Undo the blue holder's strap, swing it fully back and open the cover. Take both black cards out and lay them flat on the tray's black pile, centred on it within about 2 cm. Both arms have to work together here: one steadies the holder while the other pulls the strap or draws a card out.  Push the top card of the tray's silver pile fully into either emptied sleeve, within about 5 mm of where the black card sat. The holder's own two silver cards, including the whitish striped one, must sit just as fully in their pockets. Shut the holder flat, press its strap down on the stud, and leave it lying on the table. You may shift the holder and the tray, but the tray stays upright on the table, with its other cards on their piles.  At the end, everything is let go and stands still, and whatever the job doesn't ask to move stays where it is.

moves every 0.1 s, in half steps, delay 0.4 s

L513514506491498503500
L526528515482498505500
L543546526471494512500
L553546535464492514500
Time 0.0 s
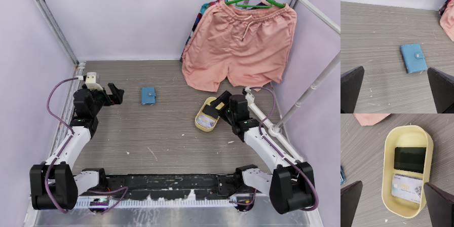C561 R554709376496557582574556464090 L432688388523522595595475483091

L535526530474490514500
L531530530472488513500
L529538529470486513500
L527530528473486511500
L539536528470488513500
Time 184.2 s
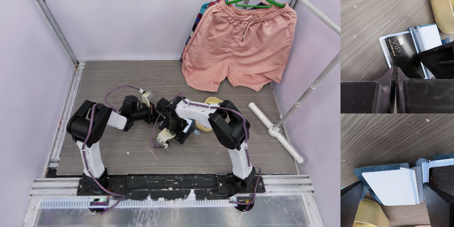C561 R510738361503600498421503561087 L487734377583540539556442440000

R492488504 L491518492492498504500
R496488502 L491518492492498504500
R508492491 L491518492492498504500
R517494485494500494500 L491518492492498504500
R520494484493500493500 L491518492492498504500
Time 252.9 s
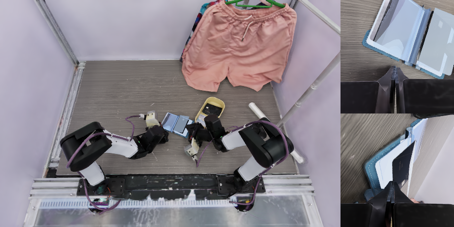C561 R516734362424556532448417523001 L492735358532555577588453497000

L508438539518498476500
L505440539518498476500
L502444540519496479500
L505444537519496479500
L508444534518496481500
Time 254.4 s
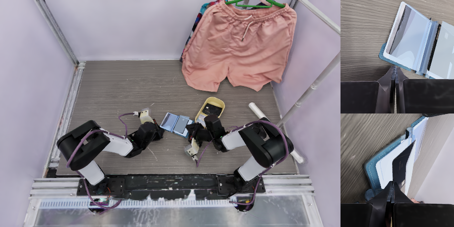C561 R516735362424557532448418523001 L486735362534553578586449497000

L516470513508500488500
L511482509504500493500
L508490506
L505494503
L505496503
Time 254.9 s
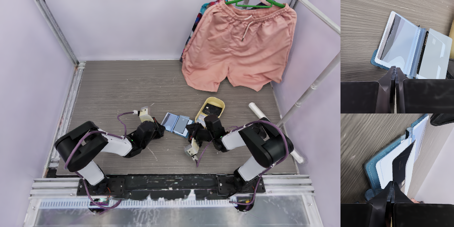C561 R516735362424557532448418523001 L488731364537547580583445494000

L503498502
L503498502
hold
hold
hold
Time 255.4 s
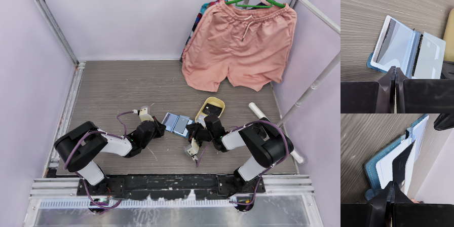C561 R516735362424557532448418523001 L489729364538545581582443493000

L499504497
L499504497
L499504497
L499504497
hold
R509498497 L484496487
R517498492 L472488477
R524494485 L457480467
R527486484 L448486458
R518478488 L455506463494500506500
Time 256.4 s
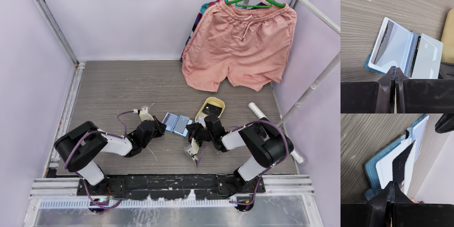C561 R516735362424557532448418523001 L489728365538544581582443493000

R512474486501496503500 L461520465493500507500
R508476484 L464528467492502509500
R507480486 L468532469491502511500
R502476489 L477526477493502507500
R499480490497496501500 L484526484493502507500
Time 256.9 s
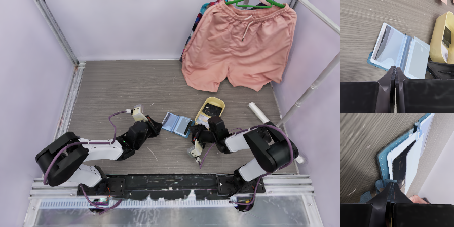C561 R520735360425558533447418524001 L484720362539539583579440491000

R497478493 L486532486493502507500
R495474497 L488532485493502507500
R491470503 L490528486494502506500
R486464507 L492524487494502506500
R483456511505498503500 L494518491
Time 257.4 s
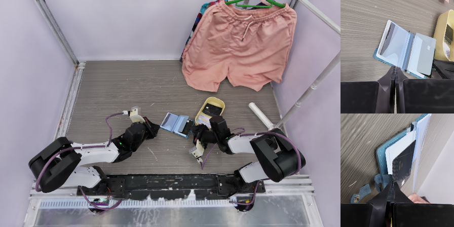C561 R521733359426559532446419524001 L481720360538541583580441492000

R483456515507498504500 L498510496
R484458516507498504500 L498506499
R489468517505500503500
R490472515
R490470515507500504500
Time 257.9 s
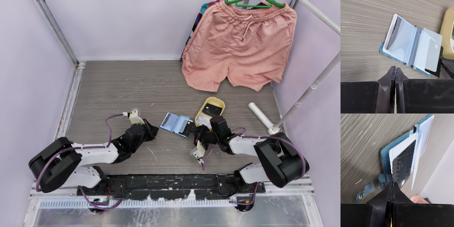C561 R522731357427561530445421526001 L480723358538544581581442493000

R489468517507500504500
R490470515507500504500
R492478512505500503500
R498492503
hold
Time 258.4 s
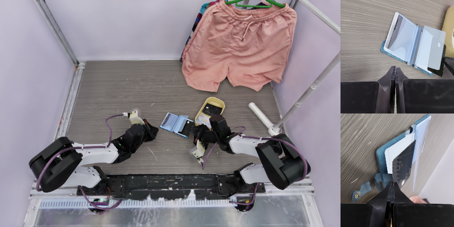C561 R521730358427561530445421526001 L480723358538545581582443493000

R501504498
hold
hold
hold
hold
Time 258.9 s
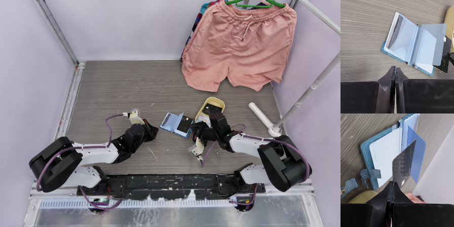C561 R520727359426559531446419523001 L480723358538545581582443494000

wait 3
R491500503
R477500509
R467498514
R461494522
R462490528
R463490531505504503500
R463494531503504502500
R463498531503504502500
R464496529505504503500
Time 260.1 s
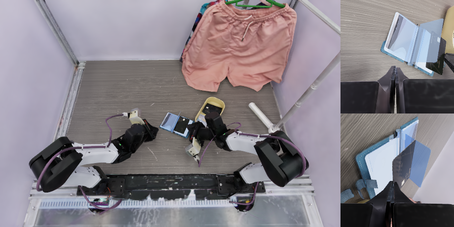C561 R515728359426560529445420524001 L480723358538545581582443494000

R467494528505504503500
R487474520504504501500
R504452512504504498500
R518444509501510496500
R528442504499514494500
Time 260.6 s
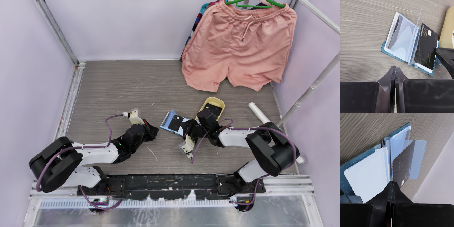C561 R509728362426561528445420525001 L480723358538545581582443494000

R533462508494528494500
R541486510490540493500
R545500515487552491500
R547498519488558492500
R548492525491562496500
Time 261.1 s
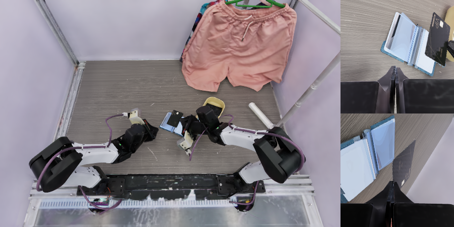C561 R508720364426560532446420525001 L480723358538545581582443494000

R549484530492564497500
R550480533494566498500
R551480532494566498500
R552482530495566497500
R554488527493566496500
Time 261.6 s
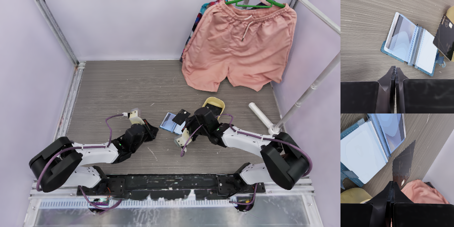C561 R515720365441567545451425545001 L480723358538545581582443494000

R556492525493566496500
R557498523492566494500
R558500522490566493500
R556500520490566493500
R554496519493566493500
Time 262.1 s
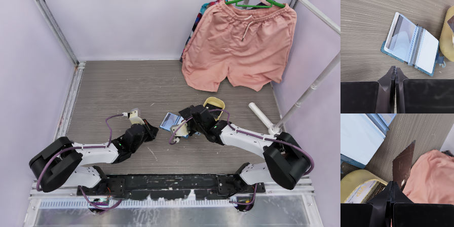C561 R522716370462569561472428564001 L480723358538545581582443494000

R557498516493566493500
R560500514491566492500
R562498512491564492500
R562498512492564490500
R566498513492566490500
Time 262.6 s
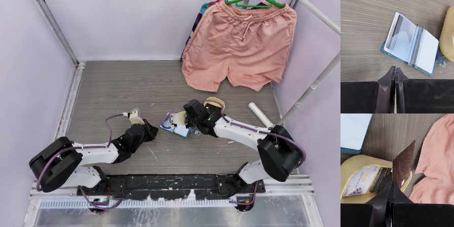C561 R529716374486574566495433574001 L480723358538545581582443494000

R567500511491566489500
R565500510491566489500
R559502505492560487500
R555504500492554487500
R550516500494540487500
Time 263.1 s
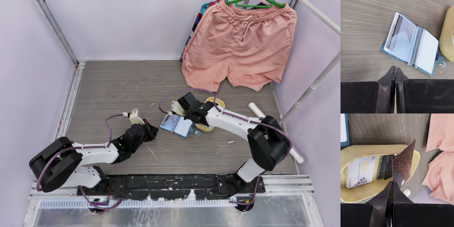C561 R534715377507578562518438576001 L480723358538545581582443493000

R548520500496528488500
R543522504501516488500
R536518507502510489500
R531520508502508489500
R529526507501506488500
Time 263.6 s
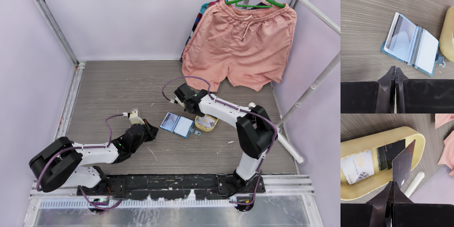C561 R541717379526581552539442571001 L480723358538545581582443493000

R530534505499506487500
R531536504499504487500
R531532501499504487500
R529524500499504487500
R526518501499502487500
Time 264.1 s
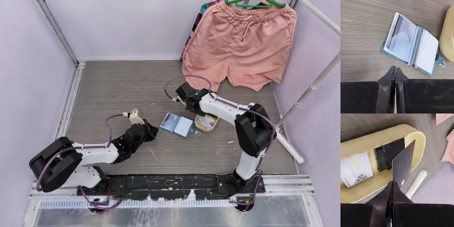C561 R542718381526581552542441569001 L480723358538545581582443493000

R524516499499502487500
R526516498499502487500
R526516498499502487500
R524514497499502487500
R517508499499502490500
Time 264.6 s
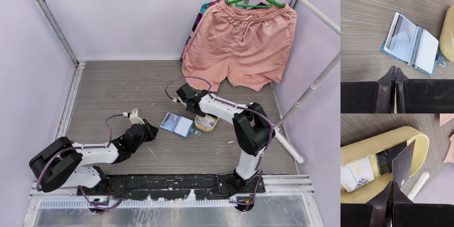C561 R542720381527581552542441569001 L480723358538545581582443493000

R509500501
R503498502
hold
hold
hold
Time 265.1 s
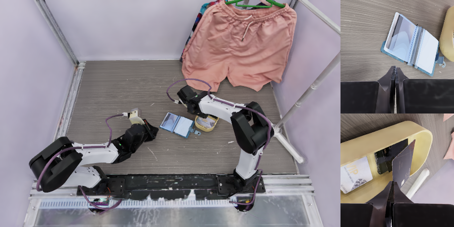C561 R545722381532580551540440569001 L480723358538545581582443493000

hold
R500512500
R503524502
R502534504
R502538504
R498528506
R497520505
R496516507
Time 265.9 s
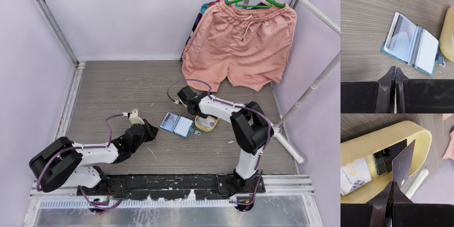C561 R546724381533579552540439568001 L480723358538545581582443493000

R495518504
R496522502
R497524501
R497522501
R497514501
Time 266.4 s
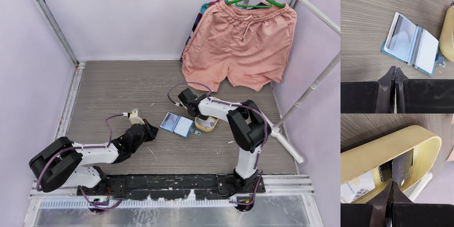C561 R547728381533579552540439568001 L480723358538545581582443493000

R497510501
R497510498
R497508498
R497508498
R498508496
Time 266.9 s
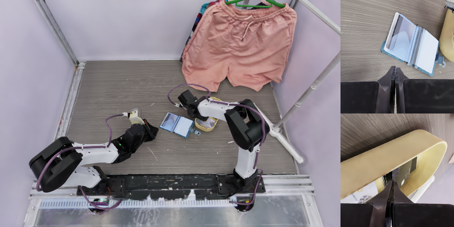C561 R547731382533579552540438568001 L480723358538545581582443493000

R498508496
R498508496
R498506496
R498506496
R498506496
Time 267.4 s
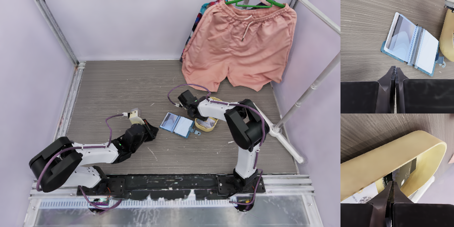C561 R547731382533578553540438567001 L480723358538545581582443493000

R498506496
R498506496
R498504496
R498504496
R498504496
R499504497
R499504497
R499504497
R499502497
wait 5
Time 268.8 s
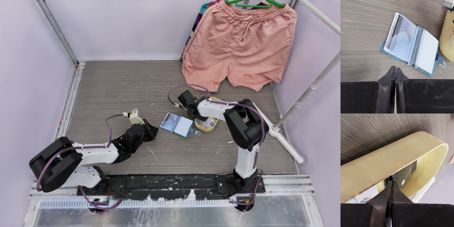C561 R547732382533579552540438568001 L480723358538545581582443493000

hold
R502496501
R504490508506500499500
R503488509508502498500
R503488509508502498500
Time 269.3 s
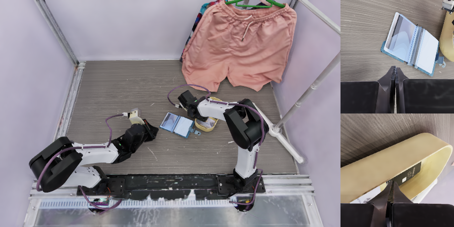C561 R546733381531581550540441570000 L480723358538545581582443493000

R501486513508502498500
R501486513507502500500
R501486510507502500500
R501488510507502500500
R499490509
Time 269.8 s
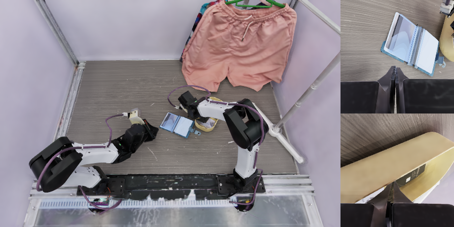C561 R546734380531581549540442571000 L480723358538545581582443493000

R498490506
R498492503
R498494503
R498494503
R496494502501500503514
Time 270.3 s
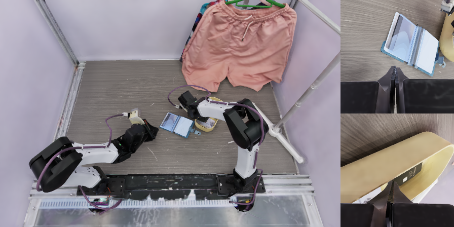C561 R547733381532580551540440569000 L480723358538545581582443493000

R496494502501500503512
R496494502501500503511
R498494503
R498494503
R496496502
R496496502
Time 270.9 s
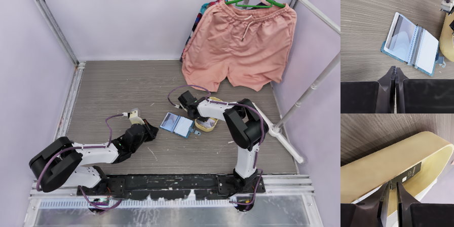C561 R547733381533580551539439569012 L480723358538545581582443493000

R496498502
R494488494
R490478486
R489456481 L505500503498504506509
R486438478 L509500508497508515509
R487430477 L517500514495516526519
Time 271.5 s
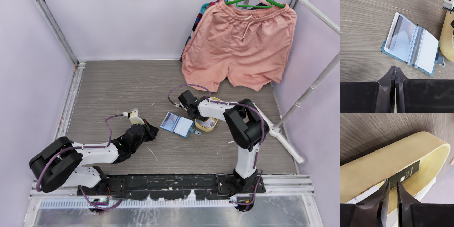C561 R547732382532579552540439568012 L480723358538545581582443493000

R487430472 L524496521492524533513
R493460474485498512500 L531496523491528539522
R496488473474496521500 L527504518487530544514
R497514476466492533506 L524512511485532548522
R497524479460490538506 L519516508484532549513
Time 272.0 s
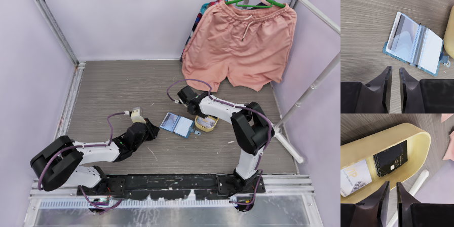C561 R545721381530579553541438567012 L481724359537547580585448492015

R491530482460486543508 L517514507484532549522
R481530482459484547500 L516512508484532549514
R475530483461482548506 L514510507485532548521
R473528482465482546500 L512510503486530543513
R472526484470482538500 L507510497488524536509
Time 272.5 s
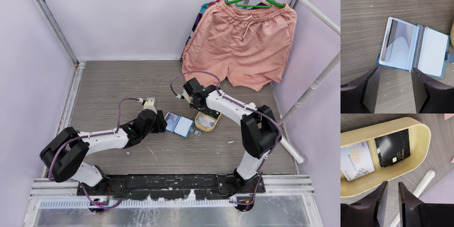C561 R546717379516589542551456574018 L487723365536561571593471478048

R472532481469482539500 L505508496489522531509
R472536481465482542500 L507506497488520528508
R477534485471486533500 L507500497490516522506
R477538485470486531505 L508498496492512516500
R474542481468484529505 L504498493493512514500
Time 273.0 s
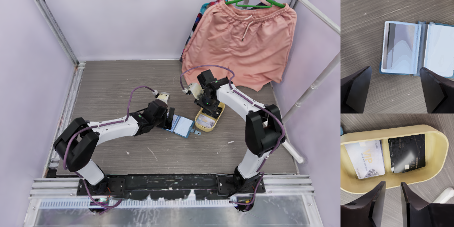C561 R545719379491596528555481582024 L490724369530572563594491466071

R474540481471486529505 L504498493493508510500
R482536483473488526500 L506496494494506508500
R482532481478490519500 L507494493495504504500
R481528482482490512500 L507494493496504502500
R479526484484492509500 L509492494
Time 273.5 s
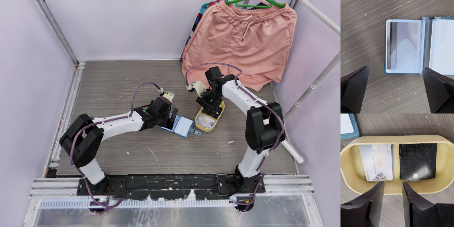C561 R544720379475595518553498585028 L490725370526576559592499461076

R484526484486492507500 L508494496
R484528484486494507500 L508496496
R487526487489494505500 L506500494
R492516490492496504500 L502502497
R494506494
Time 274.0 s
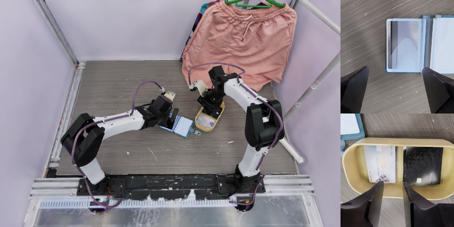C561 R544721378468594513552506586030 L490724370525578558592501460076

R497502493
R501504496
R502504497
R502504497
R502504497
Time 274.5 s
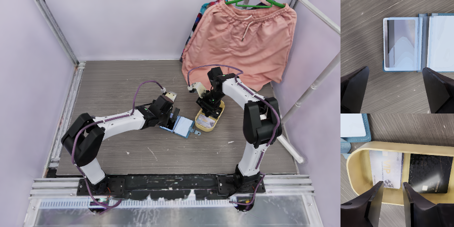C561 R542724377465593507549512586030 L491724369526578557591500459076

R502504497
R502504497
R502504497
R502504497
R502504497
R502504497
R501502498 L510516507500500500506
L517532511500500500506
L518532512
L521532512
L521520512505502496500
L521510512506502494500
L516514508505502496500
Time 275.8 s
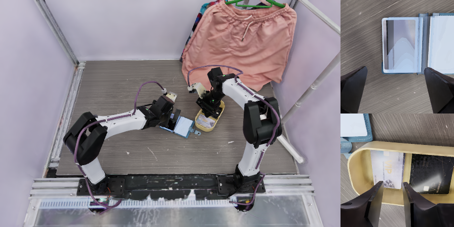C561 R542725377465593507549512587030 L491728369525579556591501459082

L512518503
L507522500
L504520498
L502522494
L498524492
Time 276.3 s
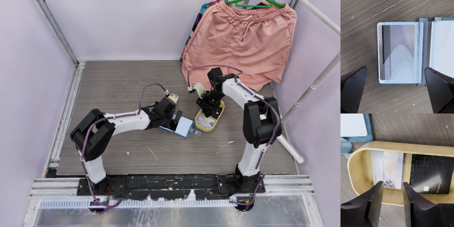C561 R542725377465593506549512587030 L493732371525579556591500459082

L497530491
L497528491
L497524491
L497516491
L497512491
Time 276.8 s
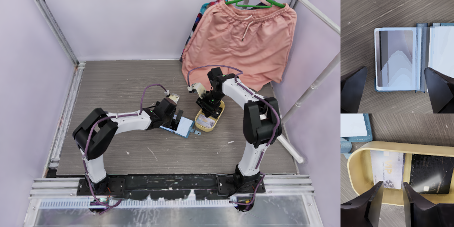C561 R542725377465593506549512586030 L495734372526577557591500458082

L495514489
L495514489
L495512489
L497510491
L495510489
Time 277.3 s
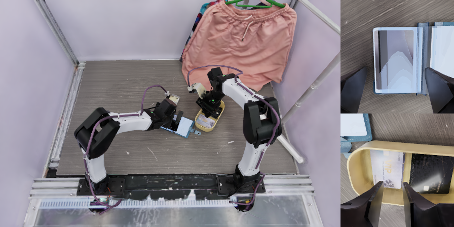C561 R542725377465594506549512586030 L495735372526577557591500458082

L497508491
L495510489
L495510489
L495510489
L495510489
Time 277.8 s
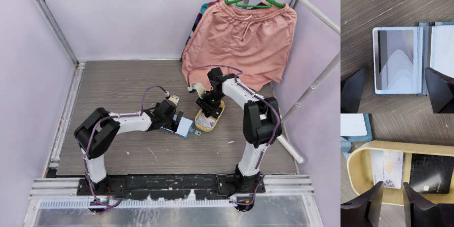C561 R542725377465594506549512586030 L495736372527577558591500458082

L495510489
L495510489
L495510489498500503495
L495510489498500503495
L494510491498500503490
L491510492495498504490
L491508492495498504490
L492510490495500504490
L494510491495500504490
L494510491495500504495
L494510491495500504490
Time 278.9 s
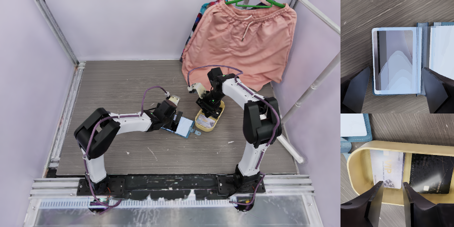C561 R542725377465594506549512586030 L495736372527576559591500458071

L496510492496500502491
L496510492496500502495
L497510493496500502494
L497510493496500502495
L497510493496500502495
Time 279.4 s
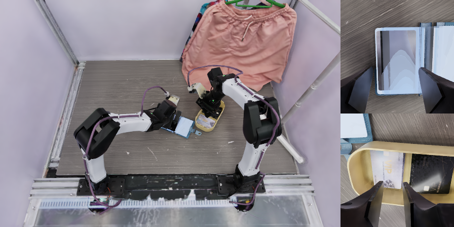C561 R542725377465594506549512586030 L494735372526576559591501459064

L497510493496500502505
L497510493
L497510493
L497510493
L497510493
